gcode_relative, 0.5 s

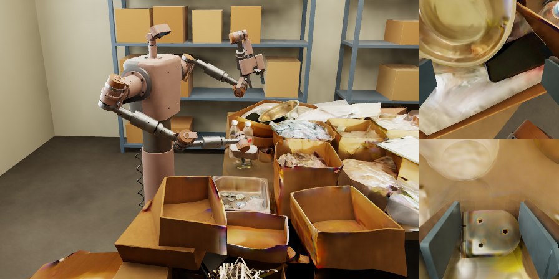R 471 183 18, -1 66 -75, 100 0 -1, 42. L 458 391 420, 28 2 -96, -67 -72 -21, 78. Camera 944 -1737 868, -32 88 -34, 94 34 0

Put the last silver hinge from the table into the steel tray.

T1 G91 G1 X8.0 Y-41.7 Z75.4 A0.1 B-0.1 C0.0 S0.0
